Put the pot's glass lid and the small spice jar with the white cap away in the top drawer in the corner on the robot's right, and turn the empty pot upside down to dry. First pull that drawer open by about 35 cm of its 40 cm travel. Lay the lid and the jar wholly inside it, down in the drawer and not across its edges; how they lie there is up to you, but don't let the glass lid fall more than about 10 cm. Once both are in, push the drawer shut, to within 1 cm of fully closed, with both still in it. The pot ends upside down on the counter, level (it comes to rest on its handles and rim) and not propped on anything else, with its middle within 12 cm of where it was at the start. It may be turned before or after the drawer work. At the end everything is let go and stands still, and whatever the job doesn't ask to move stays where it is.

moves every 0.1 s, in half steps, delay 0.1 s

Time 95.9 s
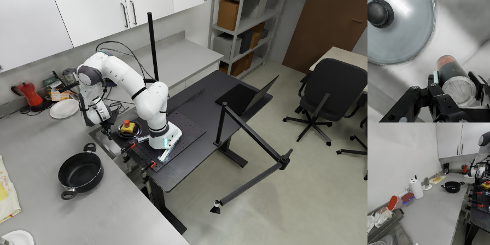C545 R352804513505600498495498400041e387640483

R483594514498506504490
R483588514498504504490
R483566512
R483556510
R481548508
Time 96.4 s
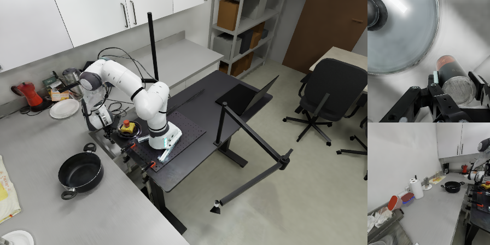C545 R353818514505600497494498400041e383652487

R480544506
R482542506
R485538507
R487536507
R487534507
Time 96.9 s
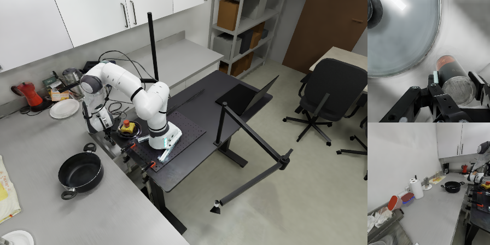C545 R352823514504600497494498400041e382658488

R486532505
R488530505
R488524505
R488518505
R488514505
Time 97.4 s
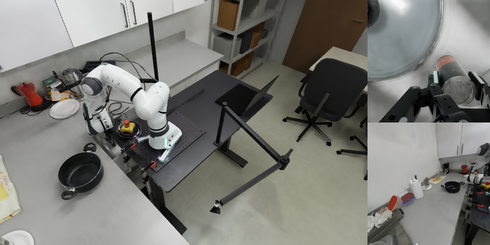C545 R352827514504600497494498400041e382661489

R488510505
R490510505
R494508503
R498504500
hold
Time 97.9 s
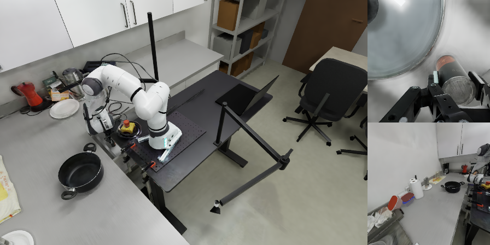C545 R350828515503600497493497400041e382662490

hold
hold
hold
R500502500502500500540
R500502500502500500540
R502502498502500500540
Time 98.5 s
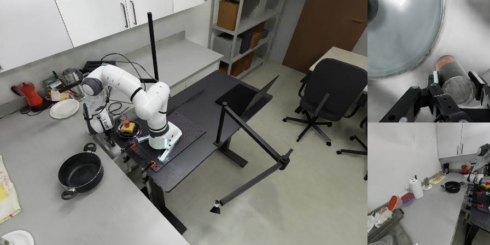C545 R350828515503600497492497400044e382663490

R502502500500500500536
R500498500500500500528
R498494500500502500520
R498494502500502500512
R500494500
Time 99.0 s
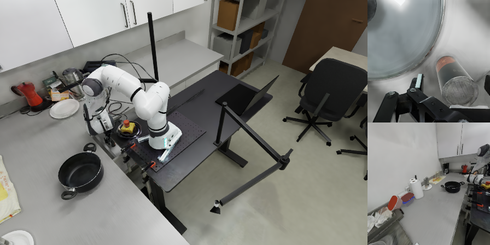C545 R350829515502600497492498400082e381664490

R502494500
R502494500
R502494500
R502494500
R502494500
R502494500
R504496498
R506448497
R508400495
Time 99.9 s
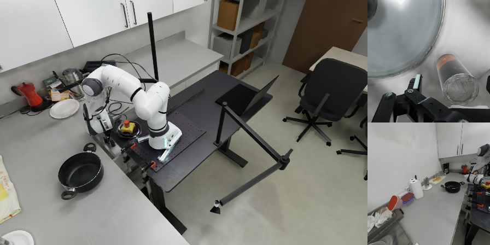C545 R350829515502600498492498400084e382663490

R507356491500498498500
R507328483
R506318471498488496500
R507318461496480496500
R504324451496470496500
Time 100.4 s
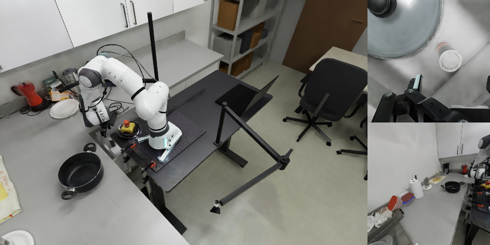C545 R348805515501600499495499400084e386642484

R501330448498460496500
R501338438498452498500
R500344428498448498500
R506356409500446500500
R511366397502444500500
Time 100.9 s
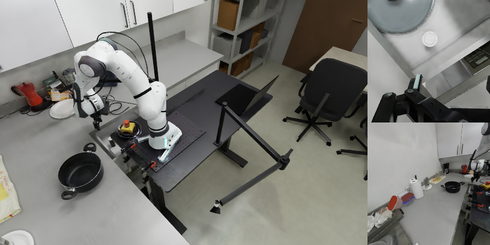C545 R344775505501600498519498402084e400619471

R518384386502442502500
R520398382504442502500
R519426396502442502500
R515450414502442502500
R508474437500442500500
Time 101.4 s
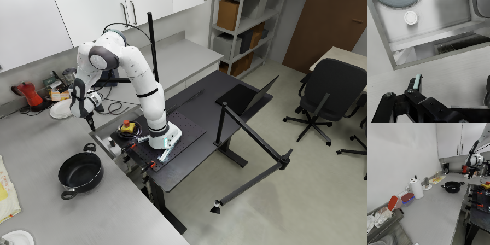C545 R345757483500600499552499415084e416605463

R504488451500440500500
R499494462498438500500
R495496466498438502500
R493496468496438502500
R491496471494440503500
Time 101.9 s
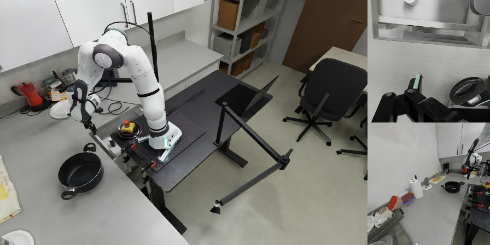C545 R346755472500600498579499439084e419603461

R490496473494440505500
R490498473492440505500
R490498473492440505500
R487500471490442505500
R488504473490446503500
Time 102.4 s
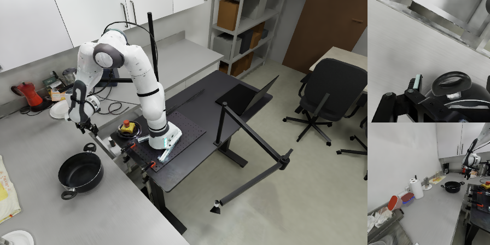C545 R346756466499600494596499472084e419603461

R488506473490450503500
R486514475492464501500
R484522477492476501500
R482530483494486501500
R481534490494492501500
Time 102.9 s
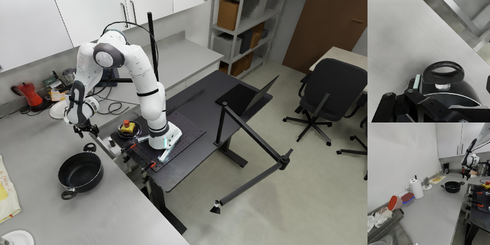C545 R346757460500599489600500495084e419603462

R478534496496496500500
R476532500
R474530500
R474530500
R474528498498496504500
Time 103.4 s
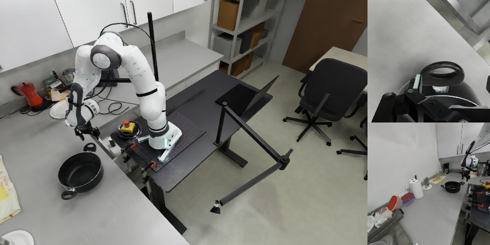C545 R347761459501599487600498496084e415605462

R474524500498496504500
R474518502
R474512502
R474510502
R474508502
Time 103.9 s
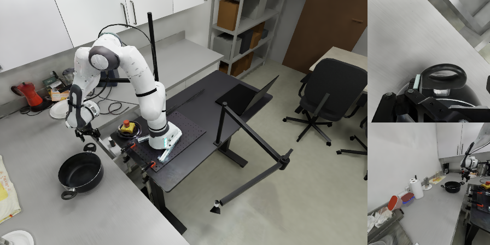C545 R347763459501599487600498496084e413607462

R480508502
R486508501
R494506501
hold
hold
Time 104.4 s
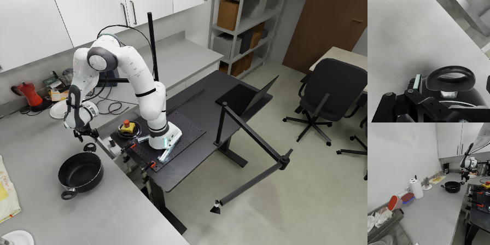C545 R344765459500599486600500498084e411608463

R502496500
R502496500
R502496500
R502496500
R502496500
R502496500
R502496500
R502496500
R504510502
R506526503
R506538503
R508550505
R506552503
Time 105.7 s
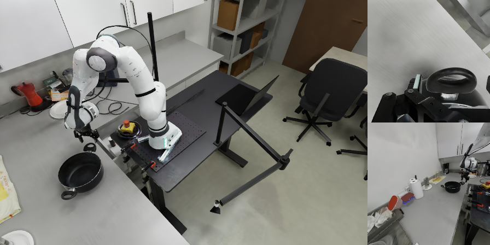C545 R344766459499599486600500497084e409609463

R504550504
R500544500
R496540496
R493536491
R493534487
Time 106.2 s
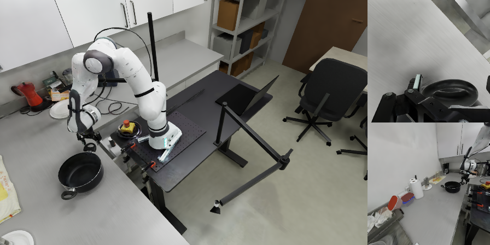C545 R346773459500599487600500497084e405613464

R492532483
R492532481
R494528478
R494526476
R494522482
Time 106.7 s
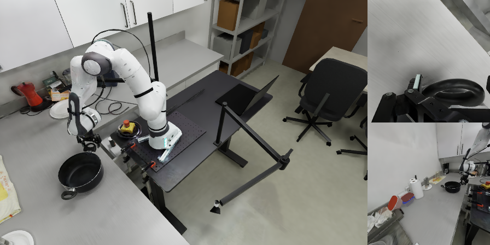C545 R345776456500599486600500498084e402615464

R494520480
R496520478
R496518480
R496518478
R496516478
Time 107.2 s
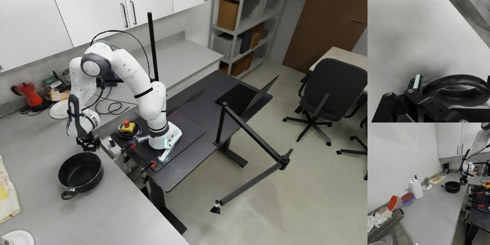C545 R345777454500599486600500499084e401616464

R496516478
R496514482
R497514486
R497514490
R497514490
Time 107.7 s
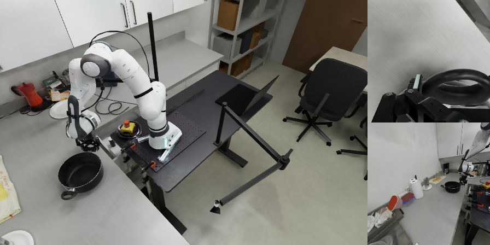C545 R345778452500599486600500500084e400617463

R497514490
R497512492
R499510494
R500508496
R500508498
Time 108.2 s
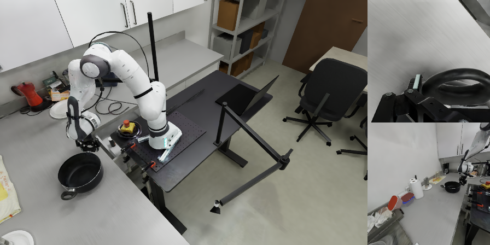C545 R344779451499599486600500498084e399617462

R500506500
R502506500
R502506502
R502506500
R502506500
R502506500
R502506500
R502506500
R502506500
R502506500500500500460
R502506502500500500460
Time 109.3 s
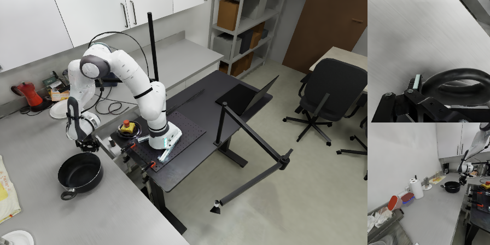C545 R344779451499599486600500497084e400617462

R502506500500500500460
R502506500
R502506500
R502506500
R502506502
R502506500
R502506500
R502476498498500500490
R501448494496500500490
R501418492494500501490
R501388490492500499490
R503360490492500501490
R508344495492500501490
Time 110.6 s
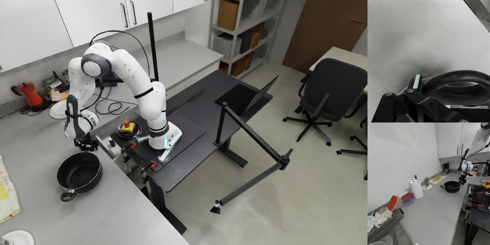C545 R343774449500599484600499498084e403615462

R514336503492500503490
R521334510494500501490
R525330516494500501490
R528326520494498501490
R528326524
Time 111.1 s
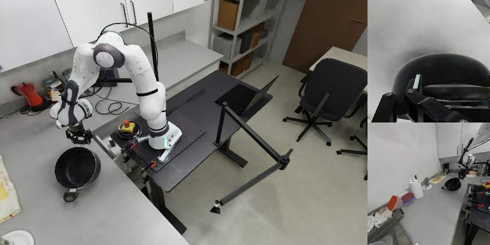C545 R341751446500598478600499497084e420603461

R528328526496498500490
R531338527500498502490
R529344528504500502490
R524356526516500501490
R522364526526500502490
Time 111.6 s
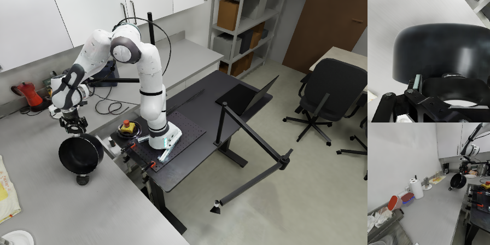C545 R342727446500597476600499497084e438596460

R518394526534500501490
R516418525540500502490
R514440527546500502490
R513454531552500501490
R509458535554500501490
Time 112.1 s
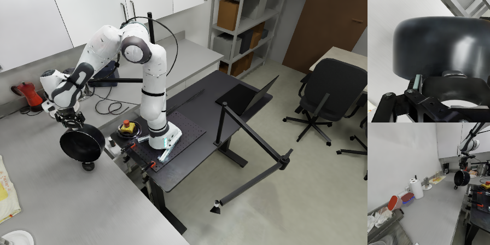C545 R343716447501600497600499498084e447594458

R505456538552502501490
R501464536546502502490
R499472534540502500490
R495482535530502501490
R495488533522502500490
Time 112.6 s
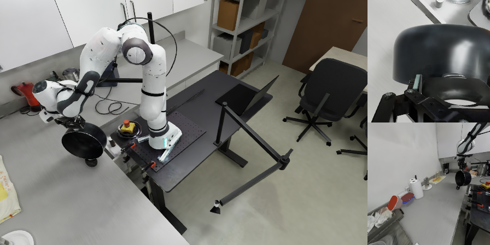C545 R345715447501597524600499499084e447595455

R495494531516502501490
R494500529514502501490
R496506524512502501490
R496512520512502501490
R497512516510502501490
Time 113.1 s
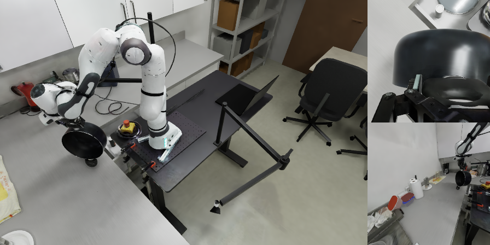C545 R345715449501595530600499499084e445595455

R497512514508502501490
R497512512506502501490
R497512512
R499512512
R499512512
